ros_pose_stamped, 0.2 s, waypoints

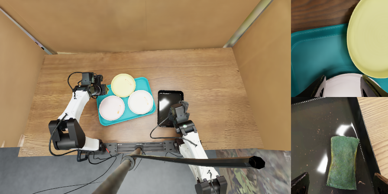R 204 -248 97, 50 -15 -85, -34 -94 -4, 71. L 376 230 106, 38 -19 -90, 3 -97 22, 36. Camera 23 -49 940, 33 0 -94, -3 -100 -2
right_pose: {position: {x: 0.2041, y: -0.2477, z: 0.0974}, orientation: {x: 0.947, y: -0.172, z: 0.270, w: 0.029}}
right_gripper: {position: 0.0706}
left_pose: {position: {x: 0.3763, y: 0.2303, z: 0.1062}, orientation: {x: 0.975, y: 0.036, z: 0.191, w: 0.107}}
left_gripper: {position: 0.0364}

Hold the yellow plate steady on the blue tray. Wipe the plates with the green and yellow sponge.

right_pose: {position: {x: 0.2095, y: -0.2451, z: 0.1023}, orientation: {x: 0.950, y: -0.190, z: 0.245, w: 0.030}}
right_gripper: {position: 0.0695}
left_pose: {position: {x: 0.3941, y: 0.2285, z: 0.1070}, orientation: {x: 0.978, y: 0.046, z: 0.152, w: 0.134}}
left_gripper: {position: 0.0290}
